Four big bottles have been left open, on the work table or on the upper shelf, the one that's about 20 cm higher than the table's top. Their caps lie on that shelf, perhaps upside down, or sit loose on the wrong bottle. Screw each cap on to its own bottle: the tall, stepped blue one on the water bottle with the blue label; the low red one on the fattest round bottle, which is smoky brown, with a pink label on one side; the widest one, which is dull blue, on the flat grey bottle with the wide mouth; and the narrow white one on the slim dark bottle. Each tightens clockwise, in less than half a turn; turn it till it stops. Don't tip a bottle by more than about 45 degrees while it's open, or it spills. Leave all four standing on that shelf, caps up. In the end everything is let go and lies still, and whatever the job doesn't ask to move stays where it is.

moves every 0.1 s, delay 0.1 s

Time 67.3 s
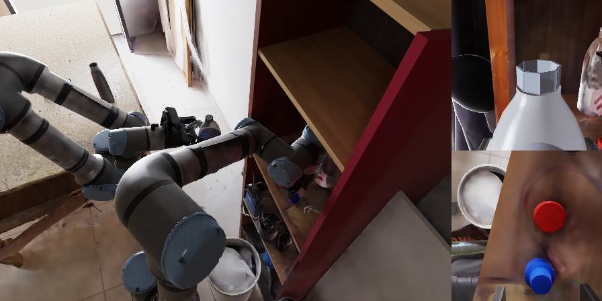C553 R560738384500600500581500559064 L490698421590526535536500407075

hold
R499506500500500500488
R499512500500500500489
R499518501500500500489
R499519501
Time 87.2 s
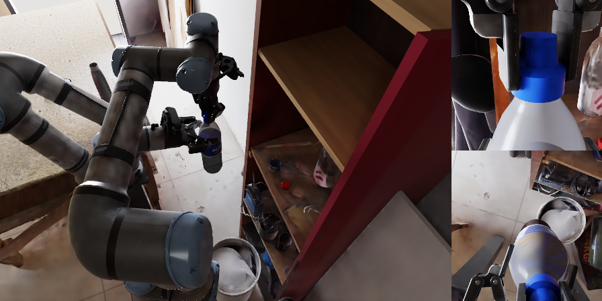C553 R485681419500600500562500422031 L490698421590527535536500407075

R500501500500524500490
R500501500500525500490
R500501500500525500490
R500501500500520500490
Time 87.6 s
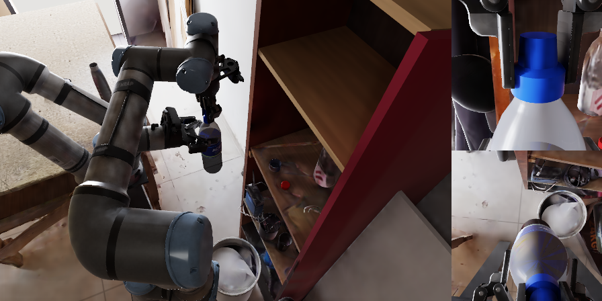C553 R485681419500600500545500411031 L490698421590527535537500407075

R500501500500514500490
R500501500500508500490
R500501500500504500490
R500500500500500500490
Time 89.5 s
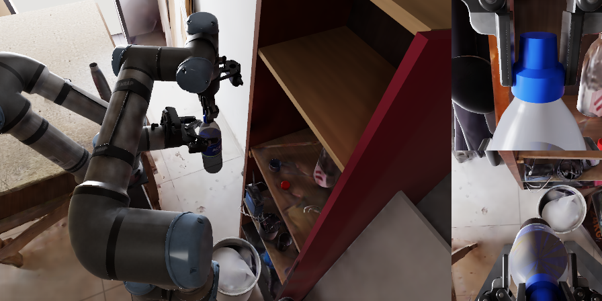C553 R485680419500600500532500405031 L490697421590526535536500407075

R500502500500522500490
R500500500500500500490
R500500500500500500490
R500500500500496500490
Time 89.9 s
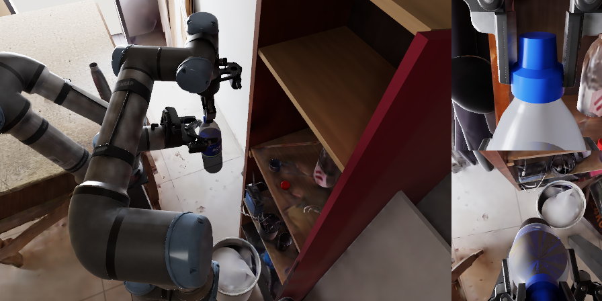C553 R485680419500600500524500403031 L490697421590526535536500407075

hold
hold
hold
R500500500500500500533
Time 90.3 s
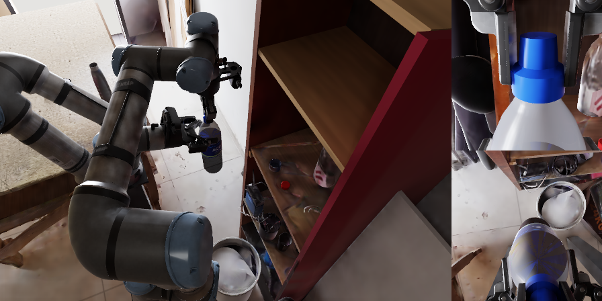C553 R485680419500600500526500403031 L490697421590526535536500407075

R500500500500500500533
R500500500500500500533
R500500500500500500533
R500492500500500500532
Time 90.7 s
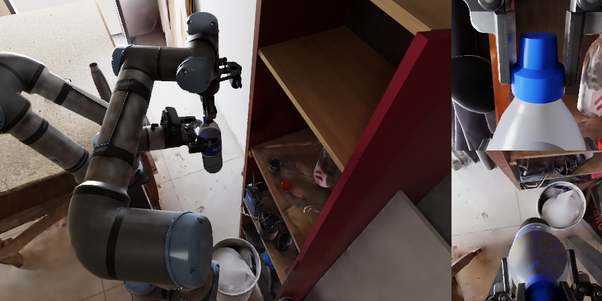C553 R485680419500600500526500403055 L490698421590527535537500407075

R500484500500500500516
R502468492500497500500
R503454485500494500500
R507447470500487500500
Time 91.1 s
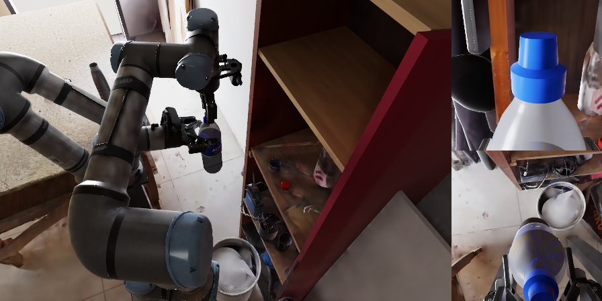C553 R485675418500600500527501404064 L490698421590527535537500407075

R509443457500481500500
R512441445500475500500
R513442438500472500500
R514443433500470500500
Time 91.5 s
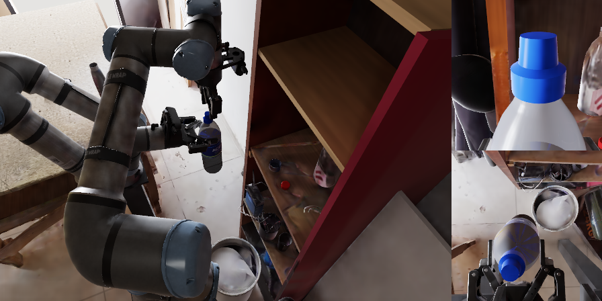C553 R488661408499600500542500409064 L490698421590526535536500407075

R514443431500469500500
R514445432500469500500
R514446432500470500500
R512454442500474500500
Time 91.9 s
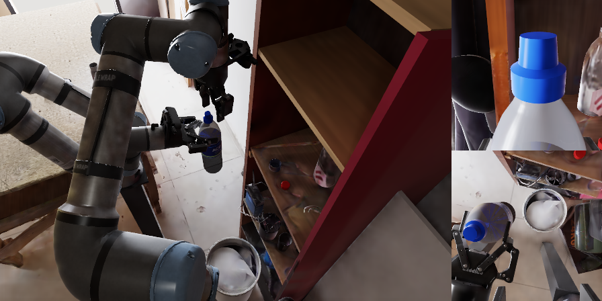C553 R492648391499600500564500423064 L490697421590526535536500407075

R510462452501479500500
R506474467501466500500
R504484480501452500500
R501492489500438500500
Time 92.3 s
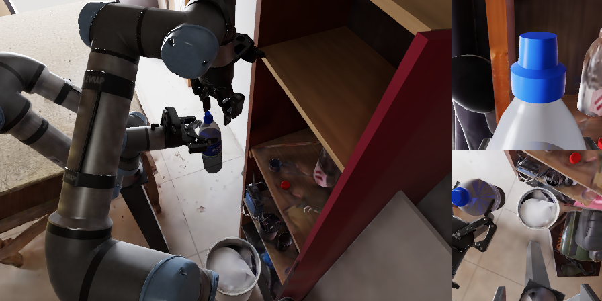C553 R494639380499600500584501446064 L490697421590526535536500407075

R501496495500429499500
R500498497500423499500
R500499499500421499500
R500500499501420499500
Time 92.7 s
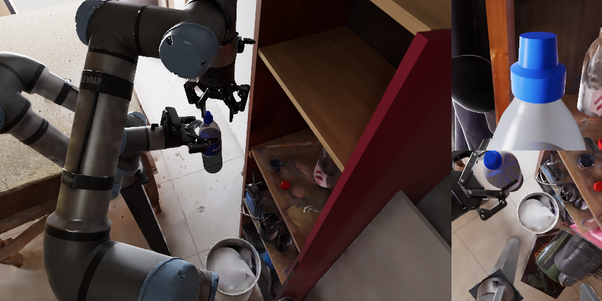C553 R494638380500600500600500497064 L490697421590526535536500407075

R500500500501419500500
R500500500500419500500
R500500500500419500500
R500500500500438500500
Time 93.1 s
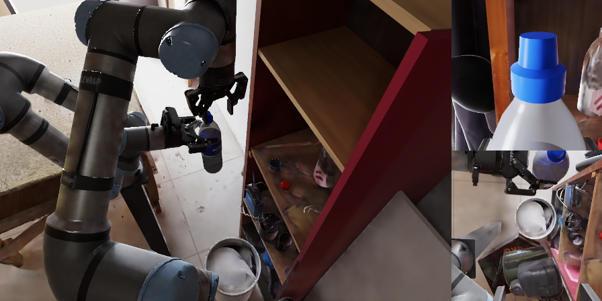C553 R494638379500600501580500560064 L490697421590526535536500407075

R500500500500458500500
R500500500500476500500
R500501500500488500500
R500501500500494500500
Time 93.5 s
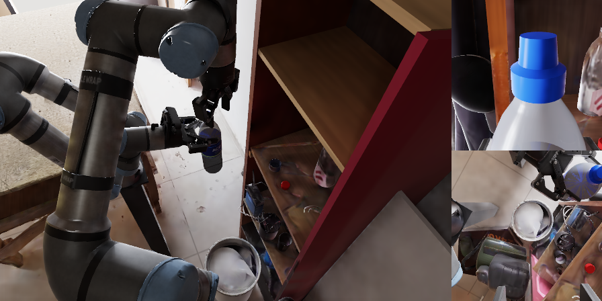C553 R494638379500600501555500584064 L490698421590526535536500407075

hold
hold
hold
hold
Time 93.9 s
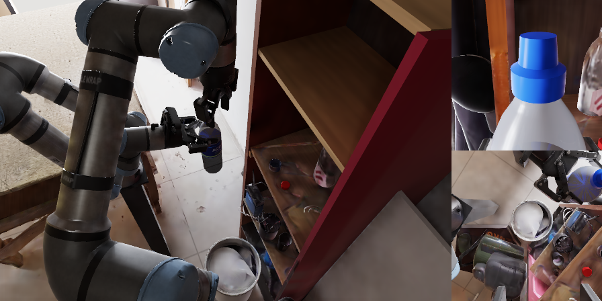C553 R494638379500600500552500585064 L490698421590526535536500407075

hold
hold
hold
L506498497500502500490
L524492486500506500490
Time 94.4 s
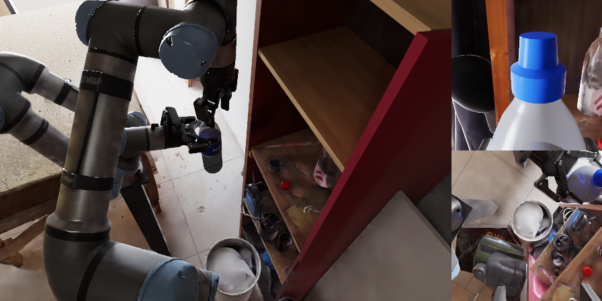C553 R494638379500600500553500585064 L490697421590527535536500407075

L551483471500512500490
L583475451500519500490
L612471430500526500490
L594477440500522500490
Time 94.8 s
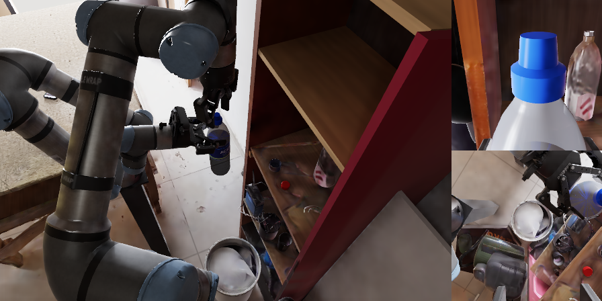C553 R494638379500600500553500585064 L507693411594527522523500403075

L609480425500526500490
L619487412500529500490
L597491427500524500490
L607498413500527500490
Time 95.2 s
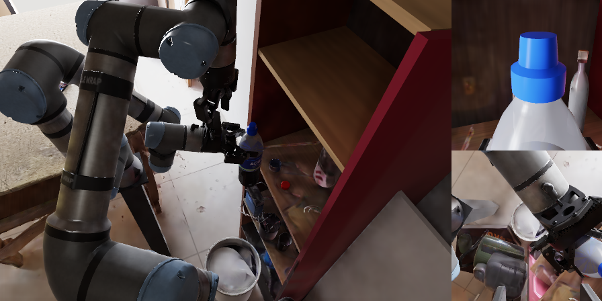C553 R494638379500600500553500585064 L531689395596527504504500400075

L608508405500529500490
L585509423500523500490
L585516416500525499490
L577521418500524499490
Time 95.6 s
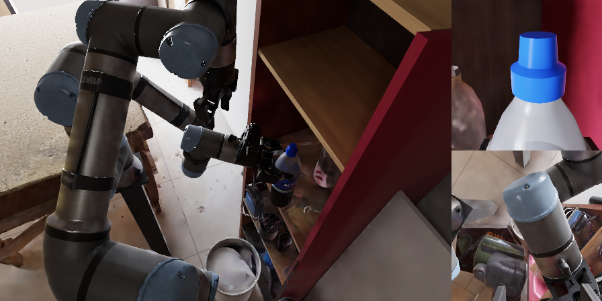C553 R494638379500600500553500585064 L554690376595527484483499401075

L569524422500523499490
L554522435500519499490
L536516455500513499490
L521510472500508499490
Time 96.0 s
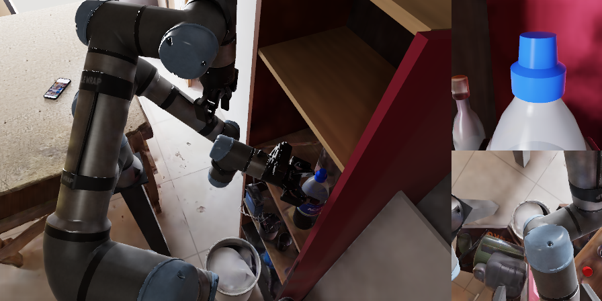C553 R494638379500600501553500585064 L571696358590527467465500406075

L511505485500504499490
L505502492
L502500496
L501500498
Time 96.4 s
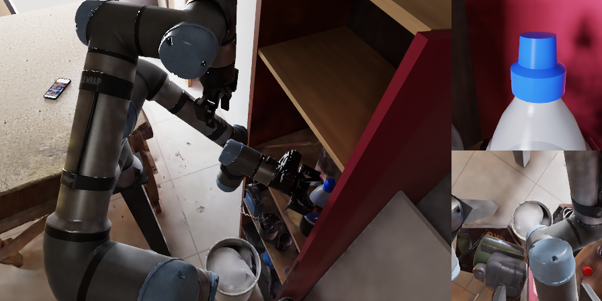C553 R494638379500600501553500585064 L573697355590526464463500407075

hold
hold
hold
hold
